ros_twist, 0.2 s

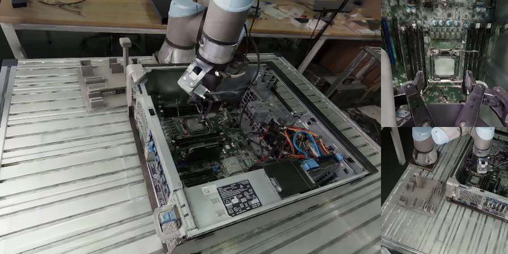R 339 -71 87, 0 0 -100, -100 1 0, 68. Camera 699 -318 486, -56 38 -73, 36 91 20

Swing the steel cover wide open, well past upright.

twist: {linear: {x: -0.001, y: -0.009, z: 0.001}, angular: {x: 0.00, y: 0.00, z: 0.00}}
gripper: {position: 0.068}
